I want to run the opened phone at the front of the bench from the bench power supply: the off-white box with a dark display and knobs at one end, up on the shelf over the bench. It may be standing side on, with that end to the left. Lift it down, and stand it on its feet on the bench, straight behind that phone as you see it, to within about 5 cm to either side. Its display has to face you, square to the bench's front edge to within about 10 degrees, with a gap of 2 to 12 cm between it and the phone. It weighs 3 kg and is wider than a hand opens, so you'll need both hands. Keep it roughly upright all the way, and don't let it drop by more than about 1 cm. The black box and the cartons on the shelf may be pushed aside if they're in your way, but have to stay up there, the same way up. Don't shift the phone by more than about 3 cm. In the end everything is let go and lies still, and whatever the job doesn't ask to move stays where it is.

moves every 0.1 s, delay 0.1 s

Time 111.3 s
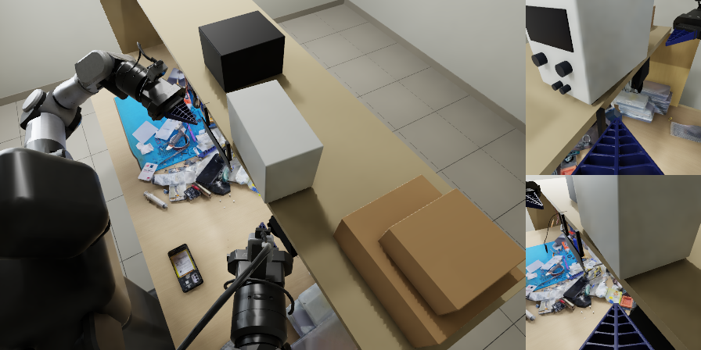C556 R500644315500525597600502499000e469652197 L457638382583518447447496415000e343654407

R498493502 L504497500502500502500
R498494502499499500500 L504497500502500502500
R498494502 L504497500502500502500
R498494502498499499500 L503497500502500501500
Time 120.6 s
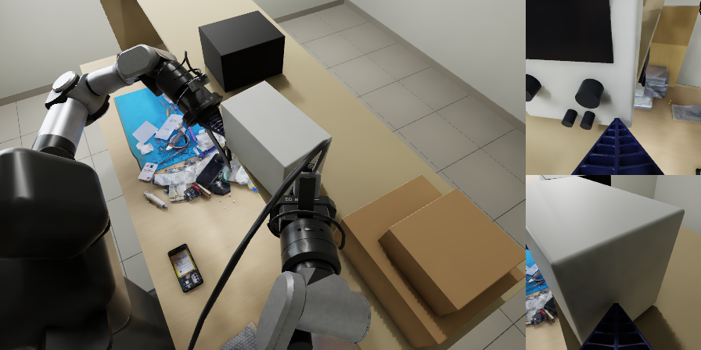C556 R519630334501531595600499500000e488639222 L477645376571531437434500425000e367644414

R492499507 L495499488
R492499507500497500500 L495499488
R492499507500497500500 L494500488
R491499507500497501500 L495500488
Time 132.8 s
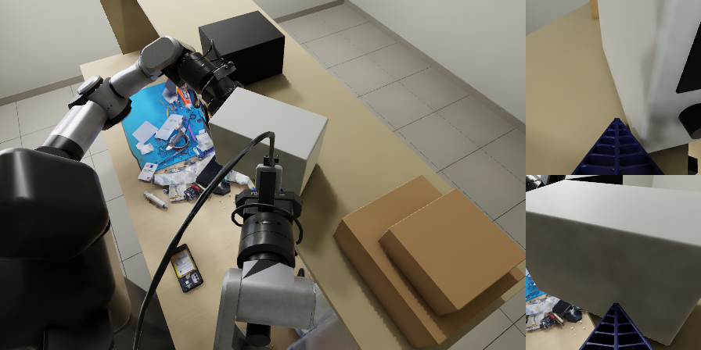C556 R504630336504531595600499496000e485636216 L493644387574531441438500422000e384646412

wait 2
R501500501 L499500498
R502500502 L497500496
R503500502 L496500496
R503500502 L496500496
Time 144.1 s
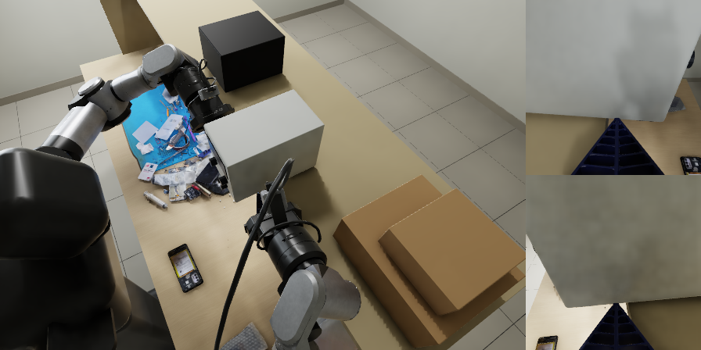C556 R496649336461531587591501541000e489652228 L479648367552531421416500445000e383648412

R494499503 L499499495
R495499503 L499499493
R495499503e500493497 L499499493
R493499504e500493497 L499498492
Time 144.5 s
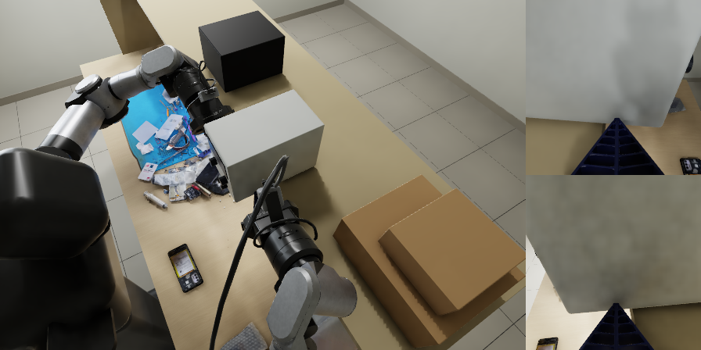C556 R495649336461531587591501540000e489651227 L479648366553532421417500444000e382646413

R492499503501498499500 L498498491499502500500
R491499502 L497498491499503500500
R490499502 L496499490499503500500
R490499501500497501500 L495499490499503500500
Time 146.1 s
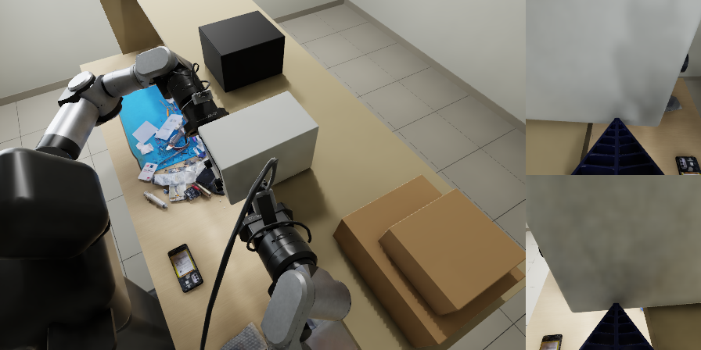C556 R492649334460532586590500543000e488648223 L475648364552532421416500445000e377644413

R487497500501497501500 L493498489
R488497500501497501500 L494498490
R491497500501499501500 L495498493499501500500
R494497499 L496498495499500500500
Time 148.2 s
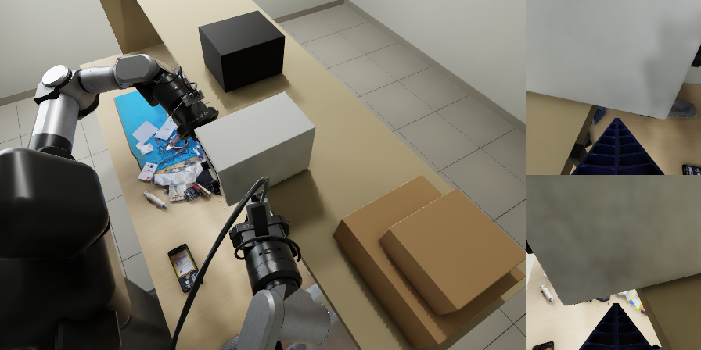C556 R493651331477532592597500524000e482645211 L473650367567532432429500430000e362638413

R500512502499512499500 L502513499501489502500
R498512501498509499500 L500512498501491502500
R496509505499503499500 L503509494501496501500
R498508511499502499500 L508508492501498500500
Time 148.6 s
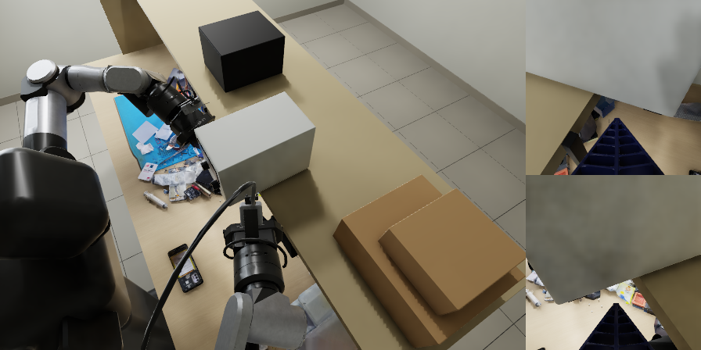C556 R493655332489534594599499512000e479640206 L473654366574534442438500421000e357634412

R497506513 L509506491501499499500
R496504513 L509505490
R497504514501500499500 L510505489
R497503514 L510504489501501499500
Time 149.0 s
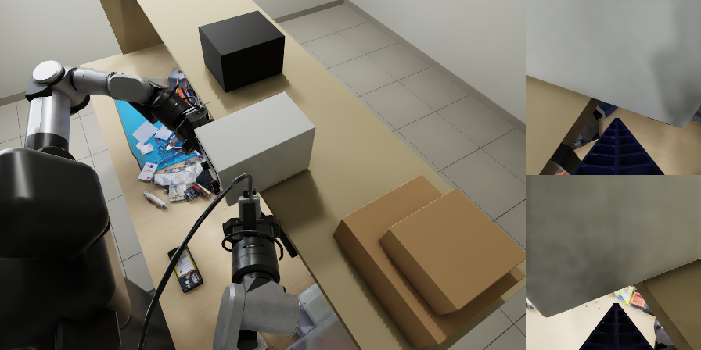C556 R493658336491534594600499510000e481641209 L477657364575534444440501420000e360635412

R496503513 L510504490
R496503514500499499500 L510503490
R498503514 L510503490
R498495508501495495500 L506496494503505497500
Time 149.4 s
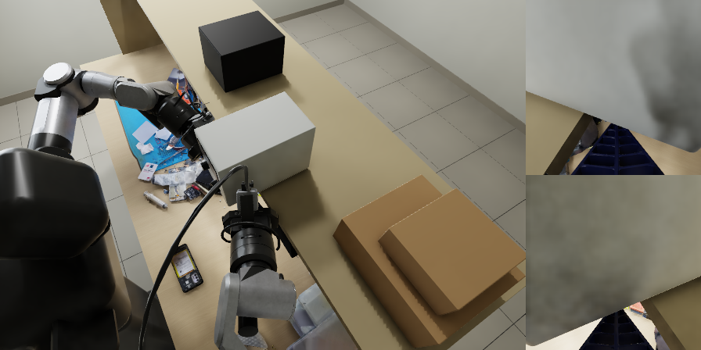C556 R492659342491534594599497510000e483643213 L481659360575535444439502420000e365638413

R498488503501490492500 L502490497506510495500
R499487501502493495500 L502489500504506496500
R498486502503491496500 L501489498502509496500
R496485503503486496500 L500488495502515496500
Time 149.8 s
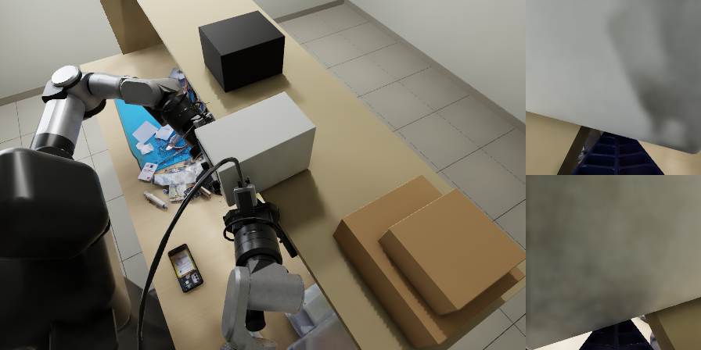C556 R491659342484536592597490522000e485645217 L481658359570536438431510428000e369640413

R493485501503487498500 L497487494500513497500
R490486499503490499500 L494488493499509497500
R487489496502494500500 L490491491499506498500
R486489496503496501500 L489491490498503499500
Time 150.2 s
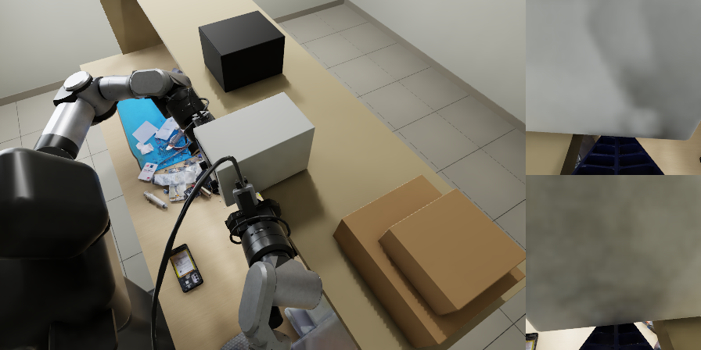C556 R488657341470536588592487537000e487649221 L479657357559536428420513441000e374645414

R487490497503497500500 L491492491
R487492497502498500500 L491493490499502499500e497504500
R486491497502498501500 L490492489498503499500e497504500
R487491498502497501500 L491492490498503498500
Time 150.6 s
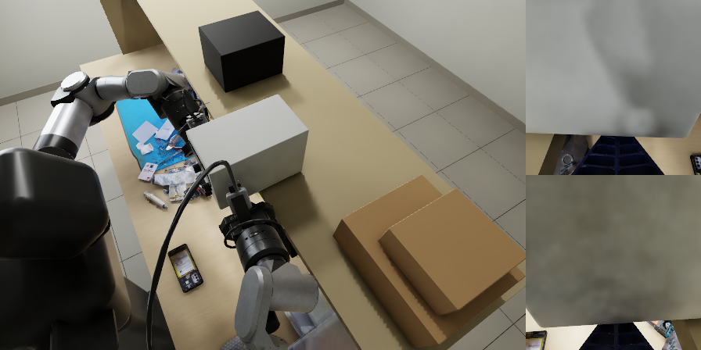C556 R484657339467536587591488540000e486649219 L475657355557536426419511443000e372645414

R487491498502497500500 L491492491499503498500
R487491497503498500500 L491492491
R487491497503498501500 L492492491498502499500
R490492499e500504500 L494493492
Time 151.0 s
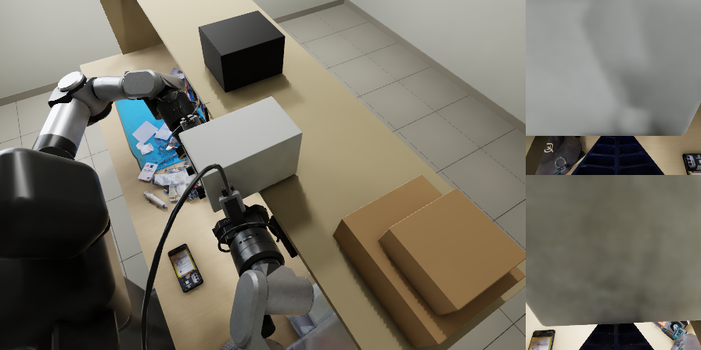C556 R480657336464536586590489542000e486649217 L471657352555536424417511445000e369645414

R491491500502498500500 L495493493
R491491499 L494493492499502499500
R491491499 L494492492
R491491500502498501500 L495492493
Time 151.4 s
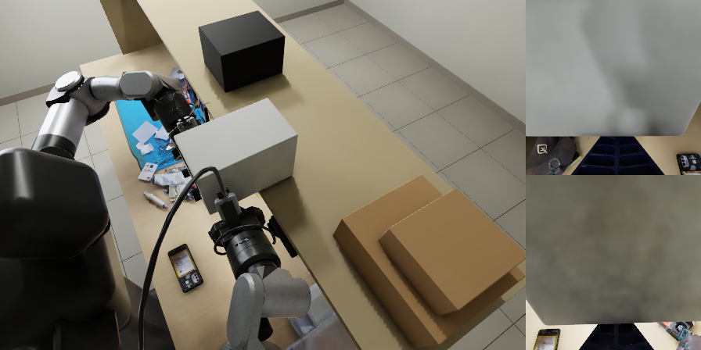C556 R478657335463536585589489544000e485650216 L468657351553536423416510446000e368645414

R492491500502498501500 L496492494499502498500
R492491500502498500500 L496492494
R494491501 L498492494
R494492501 L498493494
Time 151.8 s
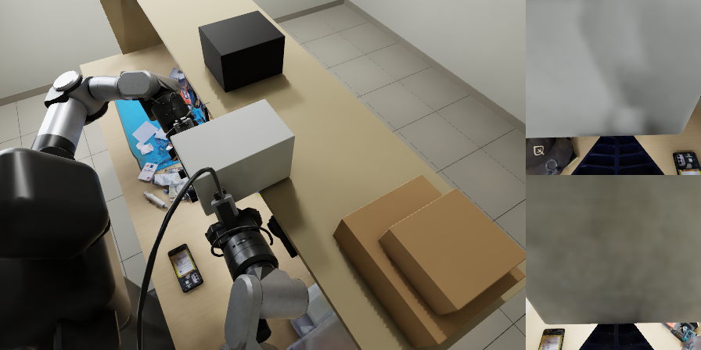C556 R476657334461536585589490545000e485650216 L466657350552536423415510448000e367644414

R493492501503499500500 L497493494
R492492500503499500500 L496493494498501499500
R492491500502499501500 L496493494
R493491500 L496493494
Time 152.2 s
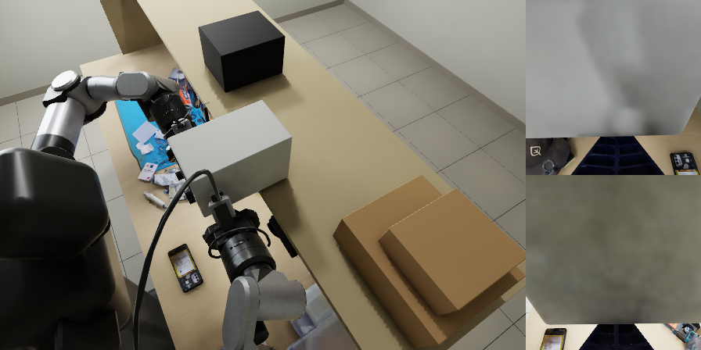C556 R474657333460536584588491546000e484650215 L465657349552536422415509448000e366644414

R493492500502498500500 L496493494499502499500
R493492500503498500500 L496493494
R494492501503499500500 L498493494
R495492501500501505500 L499493495496499502500
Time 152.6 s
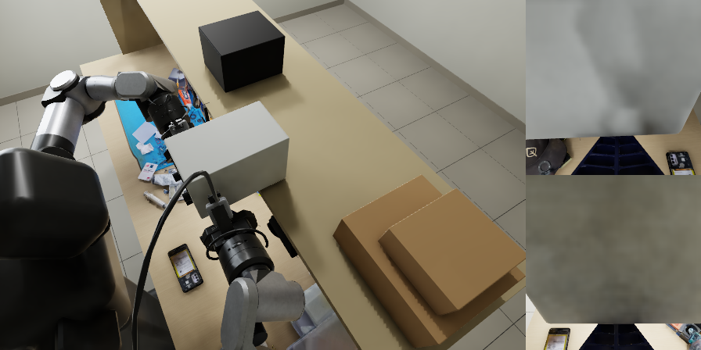C556 R473657332459536584588491547000e484650214 L463657348550536421414509449000e365644413

R496492502498503509500 L500493496493497507500
R497493502497504511500 L501494497492495509500
R497493502496504511500 L501495497493495509500
R498494503498502506500 L501495497496498504500
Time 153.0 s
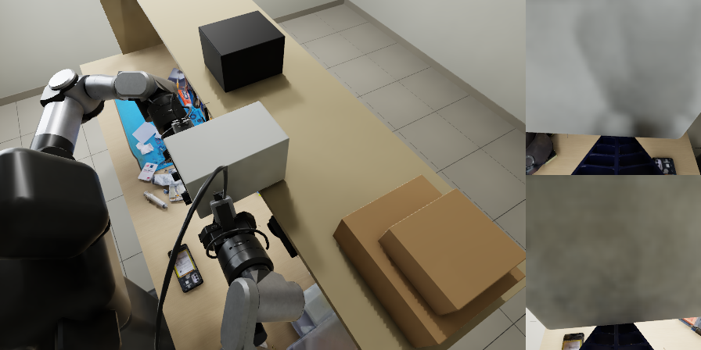C556 R472657332458535584590505543000e484649214 L463657347550536421417495445000e365643413

R498493503 L501495497
R498493503 L500495497
R498493502 L500495497
R499493502 L500495497
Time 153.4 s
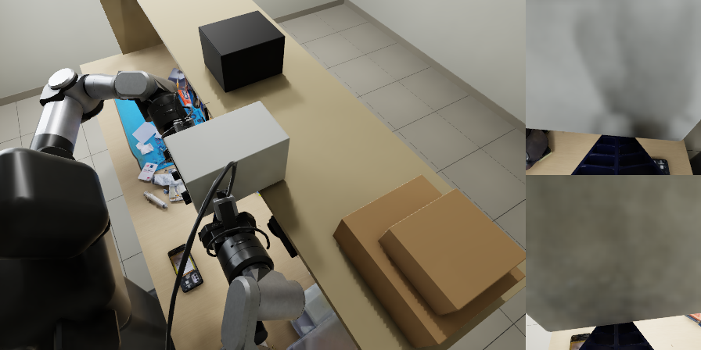C556 R471657332458536583590509542000e484648214 L463656347550536421418492444000e365642413

R499493502 L500495497
R499494502 L500495497
R499494502 L500495497
R499494502 L500495497
R499495502 L500496498
R499495502 L500496498
R499495502 L500496498
R499495502 L500497498
R499495502 L500497498
R499495502 L500497498
R499496502 L500497498
R499496502 L500497498
R499496502 L500497498
R499496502 L500497498
R501496503502500500540 L502498499499500500540
R502496504502500500540 L504498500499500500540
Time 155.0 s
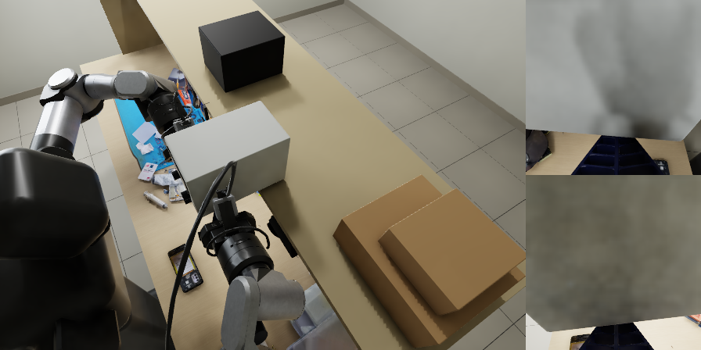C556 R472657332458535584591508542005e484648214 L463656348551535421418492444005e365642413

R502497504501500501540 L504499499499500500540
R502498504501500501540 L504499499499501500540
R501497503501500500540 L503498498499501500540
R501498503501500500540 L502498498499501500540
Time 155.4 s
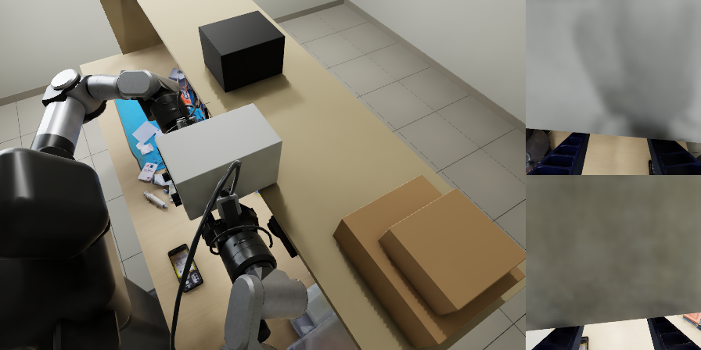C556 R473656333458535584591508542064e485649215 L465656349550535421418491444063e366643414

R502499503500500500530 L503499499499500499532
R503500504500500500516 L504499500499500499518
R504499504501500501505 L505499500499500500507
R503498503 L503498499
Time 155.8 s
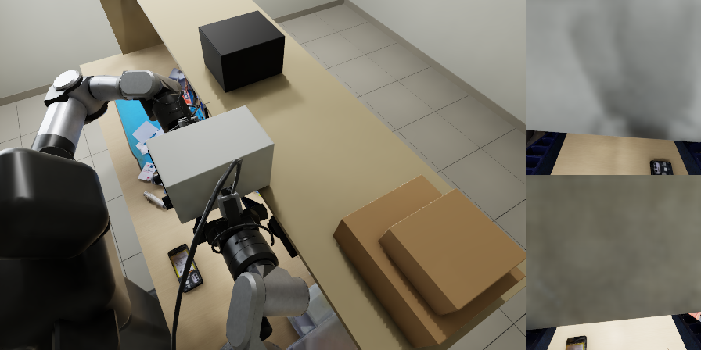C556 R474657334458535584590508542102e485649216 L466657349550535421418492444101e367644414

R504499503 L503498500
R504499503 L504499501
R505499503 L505499502
R504499502 L504498501
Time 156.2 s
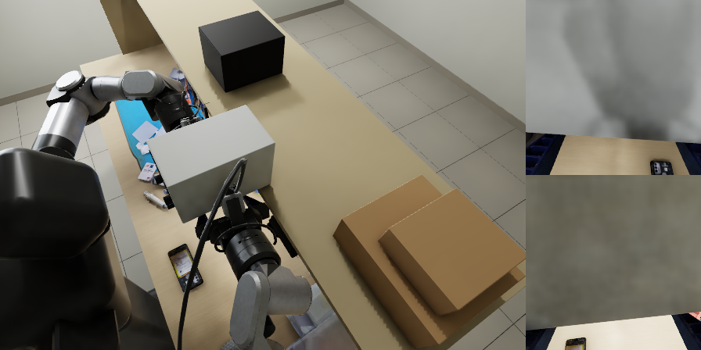C556 R475657335458534584590508542103e486650217 L467657349550535421417491444102e369644414

R502499501 L503498500
L502498500
L502498500
L501498500
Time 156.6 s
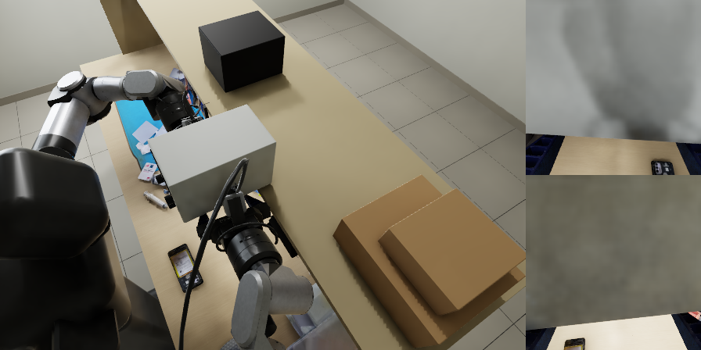C556 R475657335458534584590508542103e486650218 L467657349550535421417491444102e369645414

L501498500
L501498500
L501499500
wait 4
R499494500502498496500 L499493499502502496500
R497489500503496492500 L498487498505504493500
R497490499503496493500 L497489498505505494500
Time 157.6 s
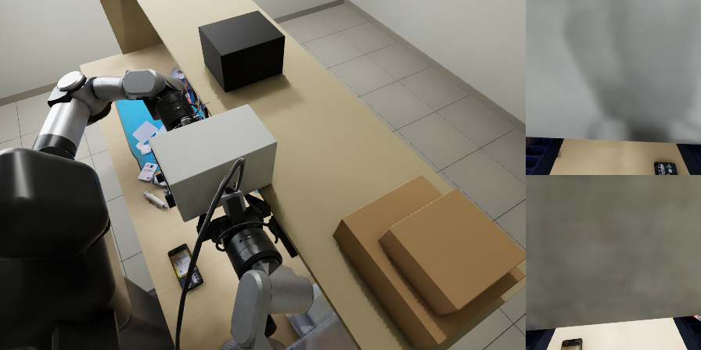C556 R475655335458534584590504543103e486649218 L467655349550534421417495445102e369645414

R492496496502497496500 L493494495503503496500
R488494495 L490493492501501497500
R484495493 L486495490
R488495496 L490496493
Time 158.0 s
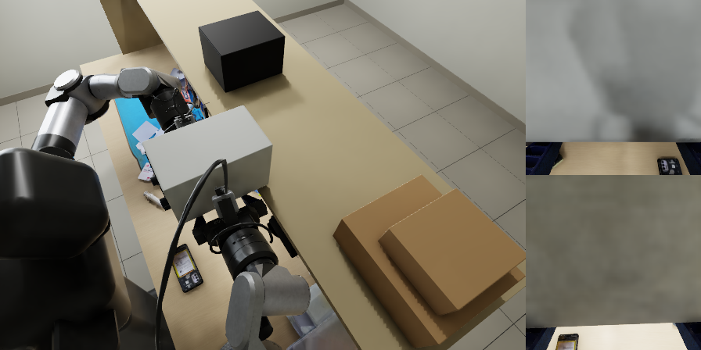C556 R473655333458535583589499545103e485649216 L464654348549535420415500447102e368643414

R489495496 L490497493
R487495495 L489497492
R485496494 L487497491
R489496496501500499500 L491497493
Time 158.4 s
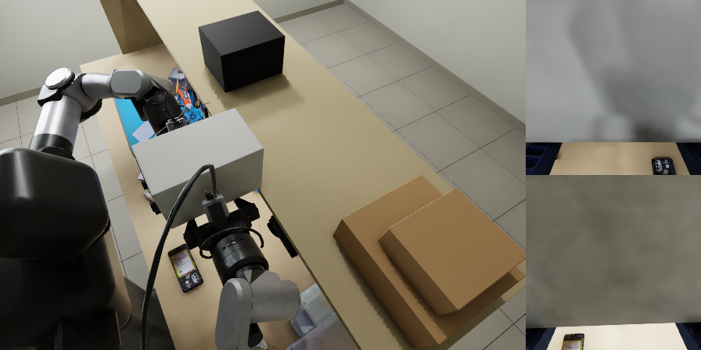C556 R468655331457535583589499546103e483647213 L460654345549535420415500447102e363641413

R489496496 L491497493500500498500
R487496495 L488497492
R485497494502500500500 L486498491
R489496496 L491498493
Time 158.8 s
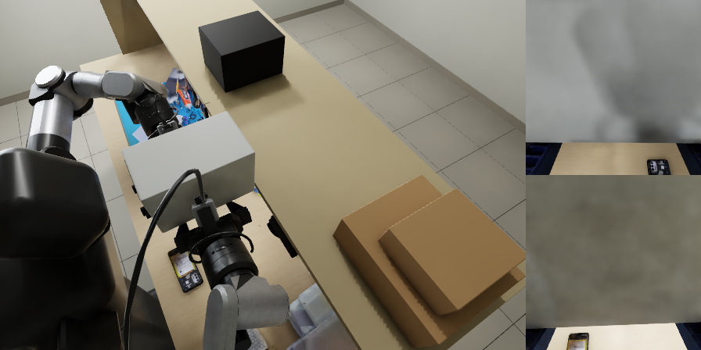C556 R464655329458536583589499545103e481646210 L456654343550534421415500447102e358639412

R495502499 L496504496
R498507501 L499509498
R498511501 L499513498
R499511501 L500512498
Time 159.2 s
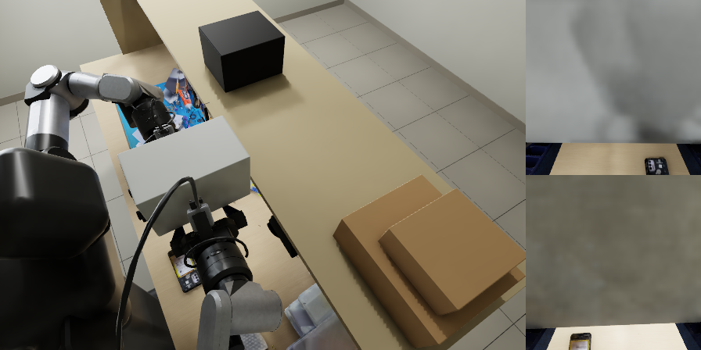C556 R462657328458535584589499545103e480647207 L454657342550535421415501447102e356639412

R499511501 L500512498
R498512501 L500512498
R498513501 L500513498
R498512501 L500513498
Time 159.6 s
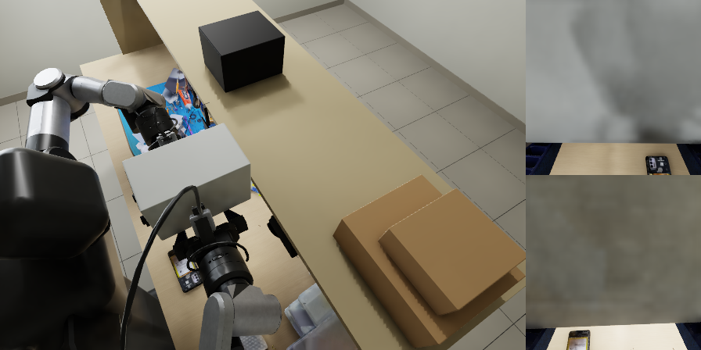C556 R462663328458535584589499545103e479649206 L454662342550535421415501447102e356641412

R498512501 L500513497
R498512501 L499513497
R497512502 L499513497
R497509502 L499511497
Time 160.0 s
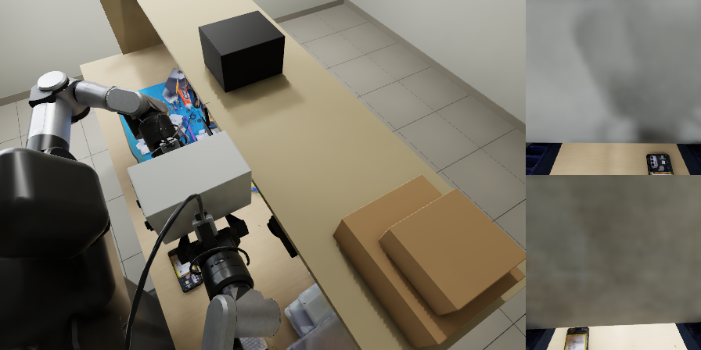C556 R463669328459535584589498545103e478652206 L455668342550535421415501447102e356644412

R497509501 L499510497500500499500
R497510501 L500511497
R497512501 L499513497e500514499
R497512501 L499513497e500515499
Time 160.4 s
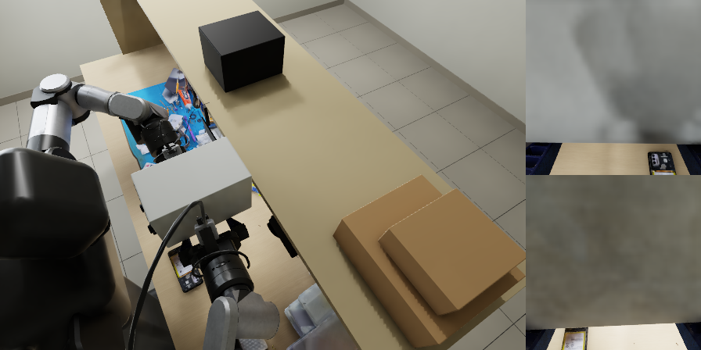C556 R463675328459535584589498545103e477655205 L455674342551535421416501446102e355647412

R497511502 L499512497
R497512501 L499512496
R497512501e496514500 L499513496
R497509502e496513500 L499509496
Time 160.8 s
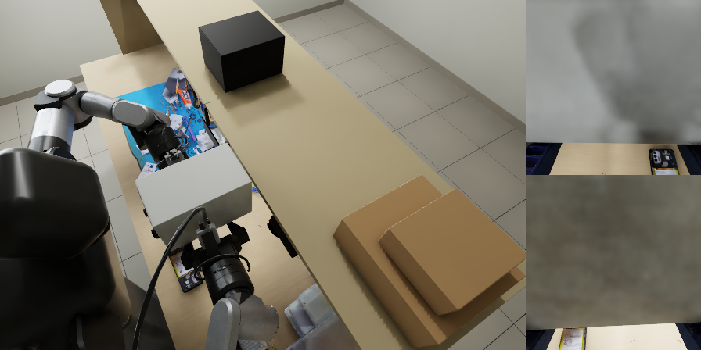C556 R463681328459535584589498545103e476658205 L455680342551535421416501446102e355651412

R497508501 L499509496
R497509501 L499511496
R496512501 L499513496
R496512502501500500500 L499513496
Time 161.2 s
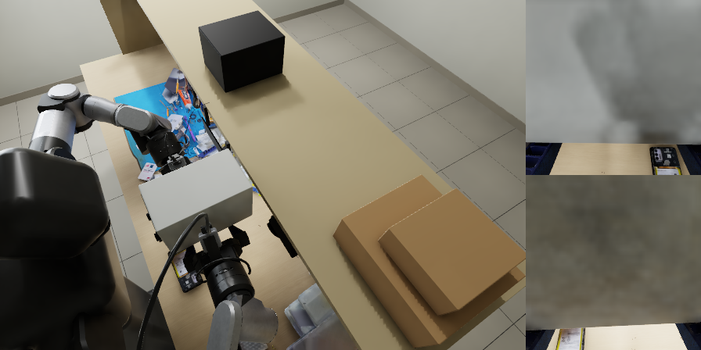C556 R463686328459535584589498545103e475662205 L455685342551535421416501446102e355655411

R496512502 L499513496
R496511502 L499512496
R496510502 L499512496
R496508502 L499509495
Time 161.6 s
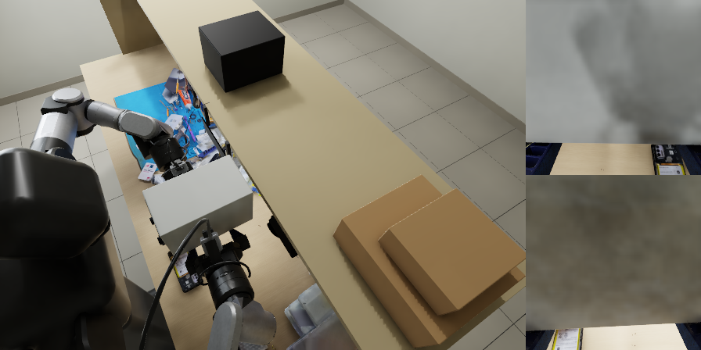C556 R463692328459536584590498544103e474665205 L455691342551535422416501446102e355658411

R496508502 L499509495
R496509502 L499511495
R495511502 L498512495
R495510502 L498512495
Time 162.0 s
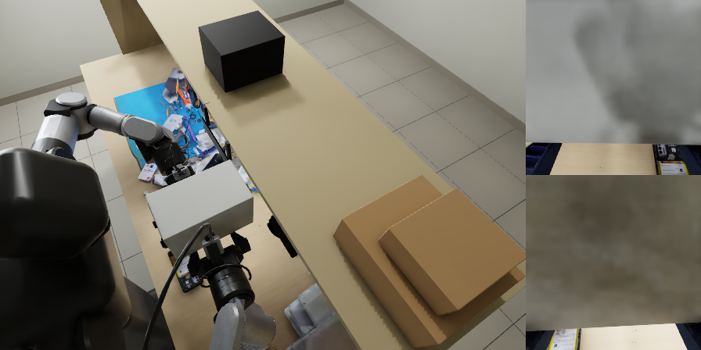C556 R463697328460536584590498544103e472667206 L455697342551535422416501445102e355661410

R495510502 L499512495
R495511502 L499512495
R495511502 L498512495
R495508502 L498509494
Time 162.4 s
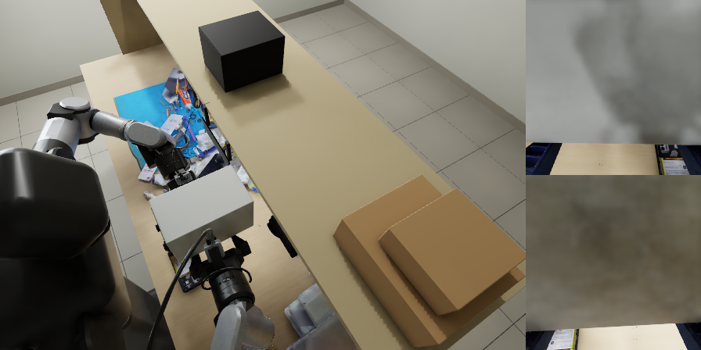C556 R463703328460536584590498544103e471671206 L456703342552535422416501445102e356665409

R495508502 L498509494
R495509501 L498510494
R494511501 L498511494
R494511502e492513502 L498512494
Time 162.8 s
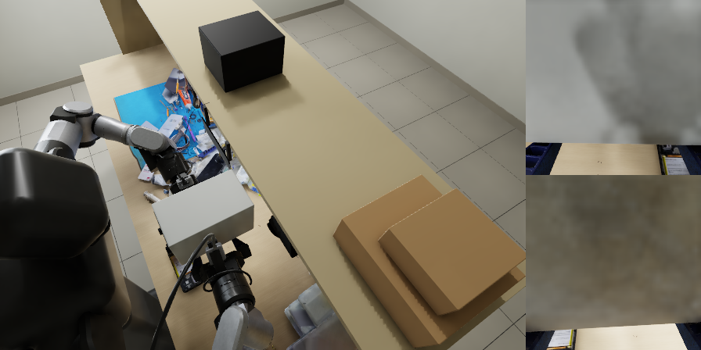C556 R464709328460536584590498544103e470674206 L456708342552535422416501445102e356668408

R494511502 L498512494
R494509502 L498511493
R494509502 L498511493500501499500e498513493
R493508501 L497509493e498512494
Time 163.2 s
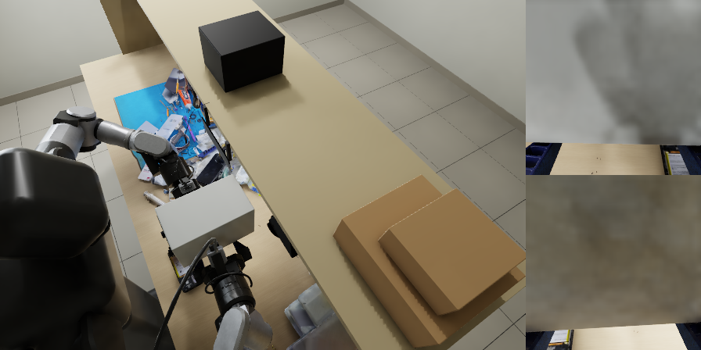C556 R464715328460536584590497544103e467678207 L456714342552535422417501445102e356672406

R494508502502500501500 L497507493
R495509502 L499508494
R494511502 L498511493
R494510503 L498512494
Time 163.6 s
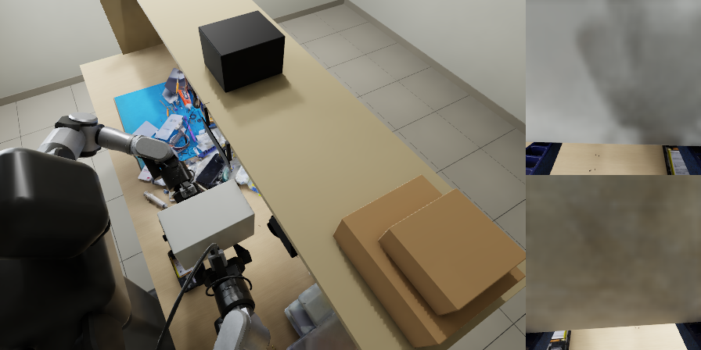C556 R464720328461535585590497543103e465681208 L456719341553535423417502444102e356676404

R494510503 L498512493
R494510502 L498511493
R494510502 L498510492
R494507502 L498508492
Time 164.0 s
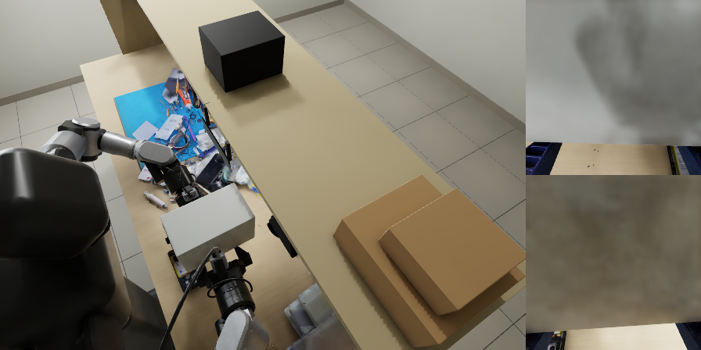C556 R464726328461535585590497543103e464684209 L456725342553535423417502444102e356680402

R494507503 L498508493
R495508504 L499509494
R495510504 L499511493
R495509503 L500511493
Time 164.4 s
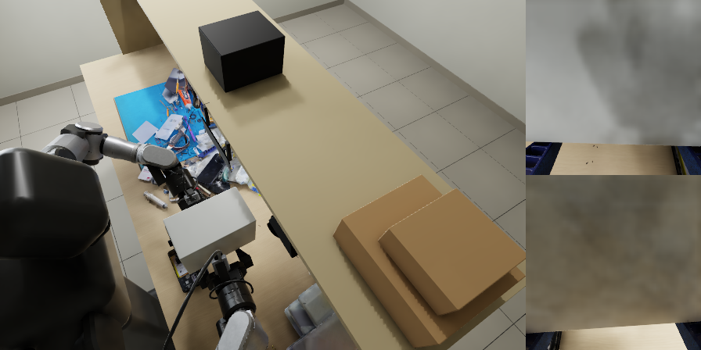C556 R465732328461536585590497543103e463686211 L457731342553535423417502444102e357683400

R495509504 L500510493
R495508504 L500510493
R495508504 L500510493
R494505504 L500507493
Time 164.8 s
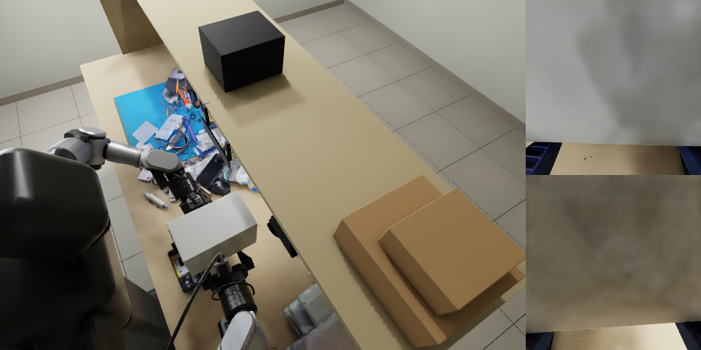C556 R465738328461536585590497542103e461689213 L458737342553535423417501444102e359686398

R497503506 L502505494
R500503508 L506505496500503498500
R501504509 L507506497499503498500
R501504509 L507506497499503499500
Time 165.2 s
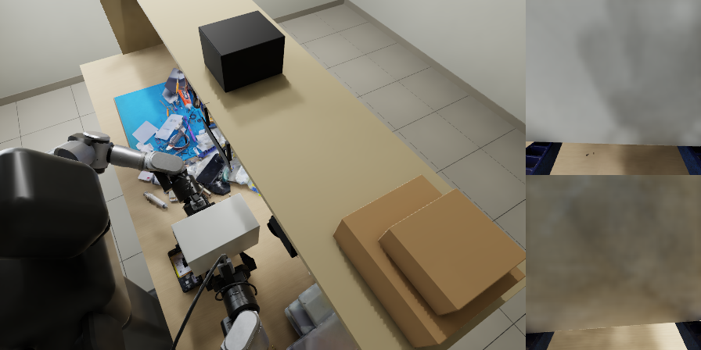C556 R467743329462536585591497542103e461691216 L460742343553536423417502444102e361689396

R501504509 L507505496
R501503509 L507505496499502498500
R501503509 L507505496499502498500
R498499508502498502500 L504501495499503499500
